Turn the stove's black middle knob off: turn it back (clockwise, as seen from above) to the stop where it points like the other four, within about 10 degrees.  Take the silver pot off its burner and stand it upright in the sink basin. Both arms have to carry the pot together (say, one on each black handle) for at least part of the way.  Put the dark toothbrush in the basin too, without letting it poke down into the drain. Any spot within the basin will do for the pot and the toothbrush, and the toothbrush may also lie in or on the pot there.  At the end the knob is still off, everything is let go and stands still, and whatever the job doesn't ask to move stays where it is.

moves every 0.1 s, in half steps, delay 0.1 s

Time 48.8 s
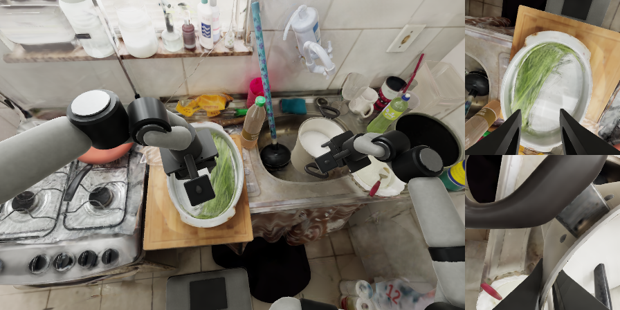C562 R581649326488598514455482588006e597607229 L489619300520598495408517465034e413564243

R550542567499532494495
R546544566499530494495
R532564552499526494495
R523584539499522492495e462476566
R506604517497514494495e467494554
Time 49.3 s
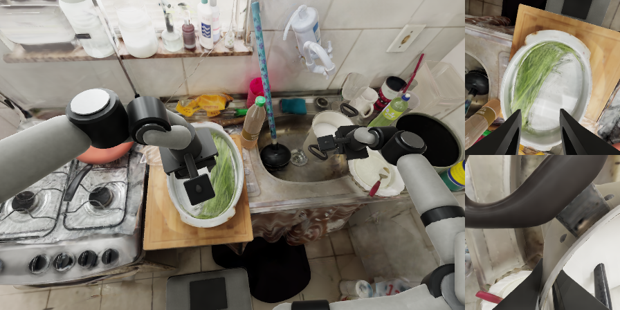C562 R594663342493598518488482598006e591596244 L489618301520598495408517464034e413563242

R502608502495510493495
R498594504499508496495 Le507488495
R501582506501506494495 Le509488495
R501566506501502494495e469510538
R501558506e467506540
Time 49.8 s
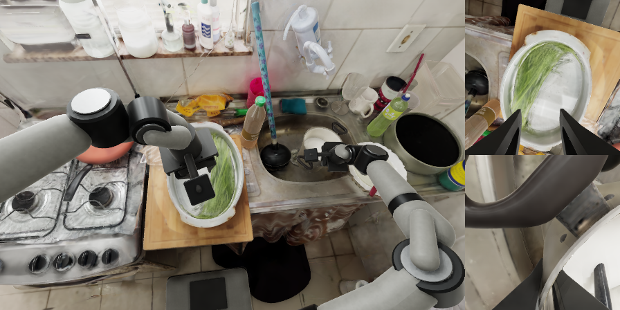C562 R593688342495599516498484599006e585600253 L489618301520598495408517464034e414562242

R503542508501496494495
R501532510501496494495
R505520507
R505512505e479492524
R507502505e484488518
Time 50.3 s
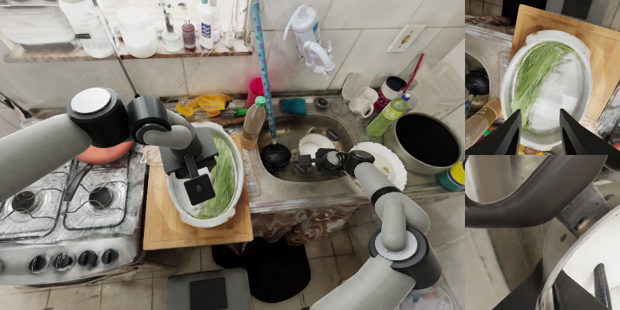C562 R593698342496599516498484599006e580603259 L489618301520598495408517464034e414561242

R509490509
R506482515
R506484513
R509486511
R509488509
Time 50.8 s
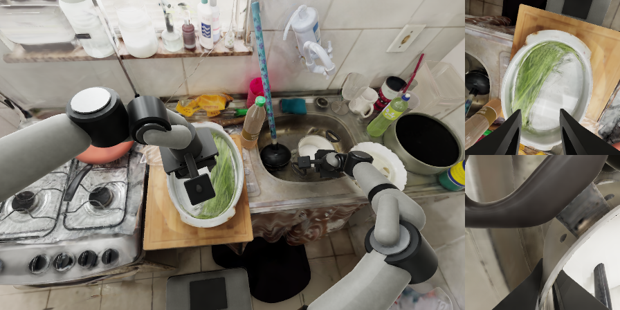C562 R593699342497599515498485599006e578602261 L489618301520598495408517464034e414561242

R507490507
R505494505
R504498502
hold
hold
